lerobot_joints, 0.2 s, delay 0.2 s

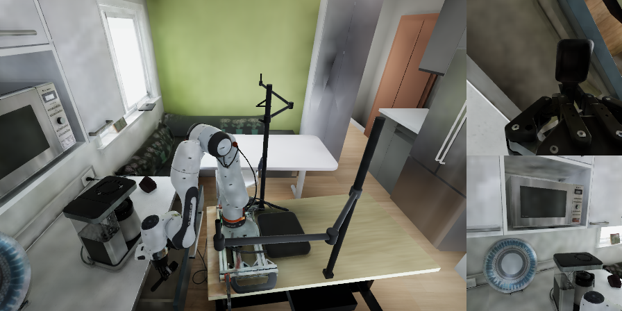R joints 15 6 20 -153 -2 159 -12, 337 253 -21, -1 2 -100, -74 67 2, 19. Camera 79 891 976, -8 -86 -50, -100 9 0
{"j1.pos": 15.4, "j2.pos": 5.5, "j3.pos": 20.2, "j4.pos": -152.6, "j5.pos": -1.5, "j6.pos": 159.2, "j7.pos": -12.1, "grip.pos": 22}

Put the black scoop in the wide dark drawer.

{"j1.pos": 16.8, "j2.pos": 15.7, "j3.pos": 11.9, "j4.pos": -152.3, "j5.pos": -15.9, "j6.pos": 168.3, "j7.pos": -6.8, "grip.pos": 0}
